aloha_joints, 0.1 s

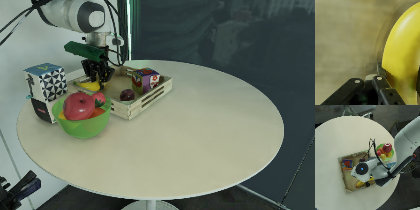R joints 5 38 11 -100 1 138 3, 641 194 24, -2 13 -99, -19 97 13, 36. Camera 147 -429 368, 72 49 -49, 57 -82 3
[0.081, 0.663, 0.196, -1.749, 0.015, 2.404, 0.060, 0.40]

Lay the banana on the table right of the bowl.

[0.081, 0.637, 0.195, -1.765, 0.009, 2.389, 0.068, 0.00]
